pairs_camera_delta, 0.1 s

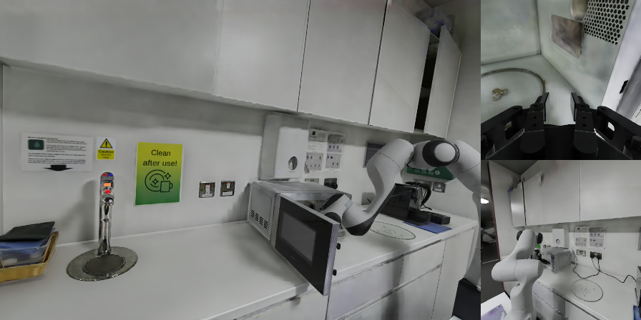R 364 325 1184, 7 29 95, 99 10 -10, 29. Camera 489, 10 -99 -10

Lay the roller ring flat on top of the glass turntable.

position x=-2 y=-1 z=+1 rotation rx=+0.2 ry=-0.2 rz=-0.2
